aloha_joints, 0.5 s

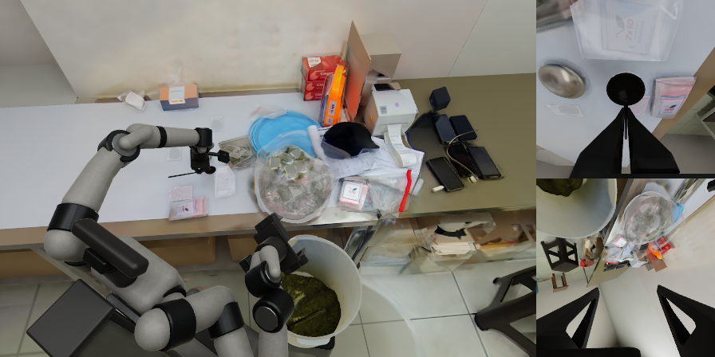R joints 41 71 125 -141 28 -40 -89, 277 -256 388, 80 -1 -61, 30 88 37, 89. L joints -95 20 -112 -60 67 56 -43, 452 244 93, -13 15 -98, -74 -67 -1, 4. Camera -61 -409 1140, 49 32 -81, 54 -84 0
[-1.650, 0.354, -1.952, -1.055, 1.178, 0.971, -0.752, 0.05, 0.721, 1.240, 2.185, -2.453, 0.490, -0.703, -1.552, 0.99]

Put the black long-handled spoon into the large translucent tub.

[-1.838, 0.535, -1.937, -1.351, 1.258, 0.842, -0.711, 0.00, 0.765, 1.132, 2.143, -2.487, 0.461, -0.603, -1.458, 0.55]
